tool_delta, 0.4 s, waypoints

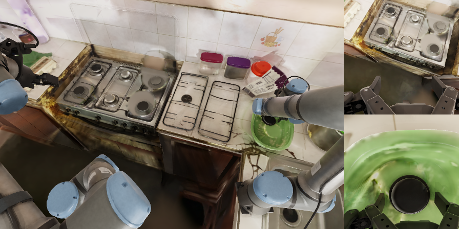R 548 938 583, 3 100 7, 91 0 -40, 87. L -489 521 482, -3 88 48, 100 1 5, 88. Camera 956, -2 83 55, 100 2 0

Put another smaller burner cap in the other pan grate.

R500501500500500500466
